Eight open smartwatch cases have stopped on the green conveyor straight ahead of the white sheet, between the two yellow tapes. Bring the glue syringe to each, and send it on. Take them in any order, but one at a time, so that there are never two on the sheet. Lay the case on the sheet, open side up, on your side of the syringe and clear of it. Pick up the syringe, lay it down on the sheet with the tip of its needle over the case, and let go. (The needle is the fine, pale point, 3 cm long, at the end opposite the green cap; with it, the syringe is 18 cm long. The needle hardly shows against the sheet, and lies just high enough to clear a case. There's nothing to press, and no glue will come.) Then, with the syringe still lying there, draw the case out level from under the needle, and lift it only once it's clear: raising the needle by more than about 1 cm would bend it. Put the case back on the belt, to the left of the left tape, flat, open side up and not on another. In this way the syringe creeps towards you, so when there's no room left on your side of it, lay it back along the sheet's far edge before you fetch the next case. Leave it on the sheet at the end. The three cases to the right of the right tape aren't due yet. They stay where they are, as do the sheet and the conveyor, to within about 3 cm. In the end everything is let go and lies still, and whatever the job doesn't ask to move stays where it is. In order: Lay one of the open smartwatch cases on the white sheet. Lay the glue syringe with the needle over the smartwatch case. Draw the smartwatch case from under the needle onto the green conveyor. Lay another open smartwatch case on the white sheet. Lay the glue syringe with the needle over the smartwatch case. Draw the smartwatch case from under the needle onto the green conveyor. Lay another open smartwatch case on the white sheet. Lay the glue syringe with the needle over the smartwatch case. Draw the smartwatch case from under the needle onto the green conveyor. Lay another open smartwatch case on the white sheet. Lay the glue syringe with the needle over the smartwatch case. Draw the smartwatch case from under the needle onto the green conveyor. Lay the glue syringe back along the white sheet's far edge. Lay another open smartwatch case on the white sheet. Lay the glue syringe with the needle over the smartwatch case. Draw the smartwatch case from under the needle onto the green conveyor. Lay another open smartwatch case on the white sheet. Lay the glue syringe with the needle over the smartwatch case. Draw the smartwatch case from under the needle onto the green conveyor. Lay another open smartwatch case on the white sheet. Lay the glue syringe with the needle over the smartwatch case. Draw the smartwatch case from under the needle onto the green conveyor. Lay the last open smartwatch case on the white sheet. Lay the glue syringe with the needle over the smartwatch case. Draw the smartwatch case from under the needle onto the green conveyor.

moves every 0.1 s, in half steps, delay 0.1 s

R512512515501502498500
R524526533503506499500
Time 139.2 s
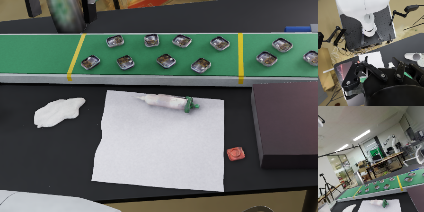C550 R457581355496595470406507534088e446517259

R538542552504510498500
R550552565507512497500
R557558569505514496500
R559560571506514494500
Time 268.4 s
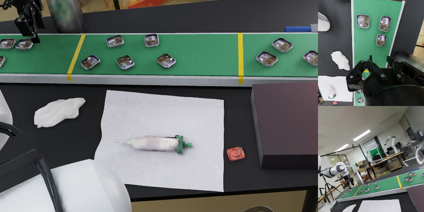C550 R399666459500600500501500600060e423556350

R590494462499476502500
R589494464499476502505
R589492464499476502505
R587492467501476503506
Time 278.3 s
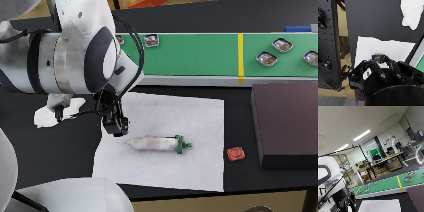C550 R458671377500600498497502600046e451516307

R464514435504530501490
R472532452503522499490
R480540469502514501490
R485544483502508501490
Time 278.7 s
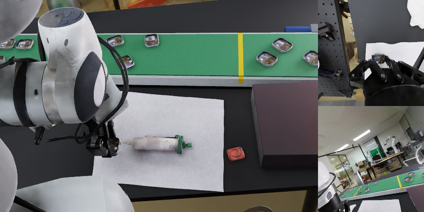C550 R453674366500600499510501600046e451515303

R492538497
R497540505
R501538510
R501534513
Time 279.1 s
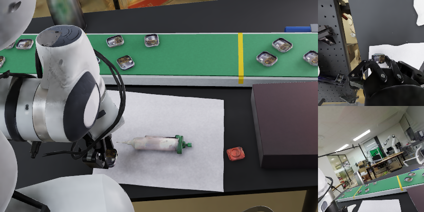C550 R451678363500600500513500599046e448516307

R504532515
R505530518
R506524521
R504524522
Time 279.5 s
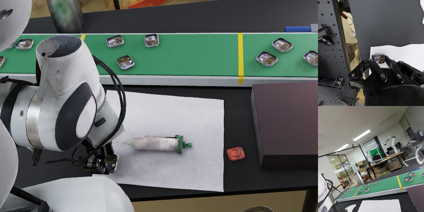C550 R451682362500600500512500599046e447518312

R503524524
R502522523
R502518523
R500516522
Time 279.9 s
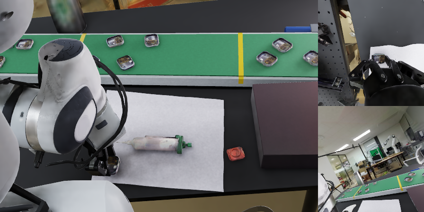C550 R451684362501600500512500599046e446519315

R500512522
R500510522
R500508522
R500508522
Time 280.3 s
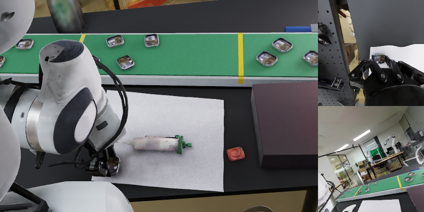C550 R451685362501600500512500599046e446520317

R499508519
R499508512
R499506504
hold
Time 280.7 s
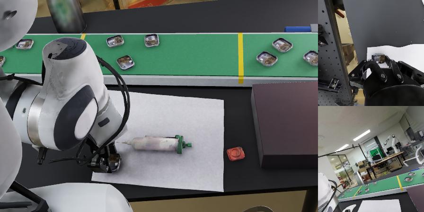C550 R451685365500600500512500599046e446521319

hold
R498496496
R498496496
R498496496
R498496496
R498496496
R498496496
R498496496
R498496496
R498496496
R498496496
R498496496
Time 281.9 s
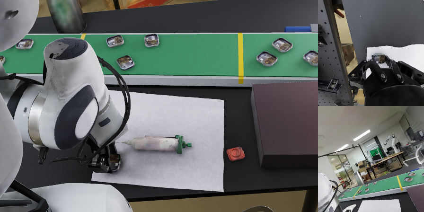C550 R451686365500600500512500599046e446521319

R499496497
hold
hold
hold
